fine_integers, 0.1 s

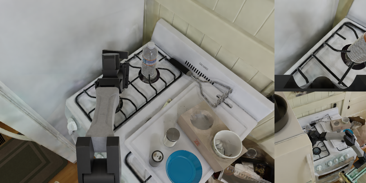R 468 328 68, 62 35 -70, 50 -87 0, 40. Camera 148 9 815, 38 27 -88, 58 -82 1
46776,32801,6769,-26346,-7080,-11086,3971

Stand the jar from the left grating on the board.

46834,32856,11389,-26291,-7059,-11169,0
